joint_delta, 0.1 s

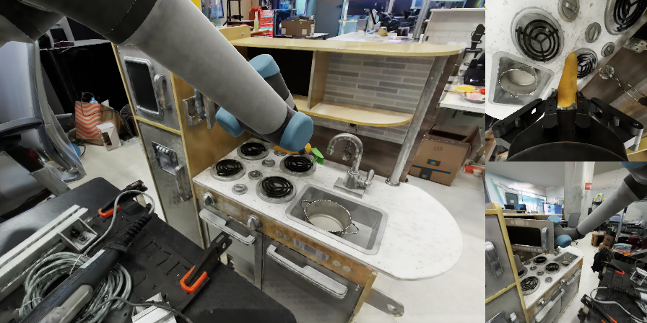R joints -190 -32 74 -162 -98 -138, 864 -49 215, 46 -22 -86, 75 61 25, 33. Camera 260 -327 581, 64 54 -55, 63 -77 -3

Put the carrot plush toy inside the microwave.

R501402609371624634467
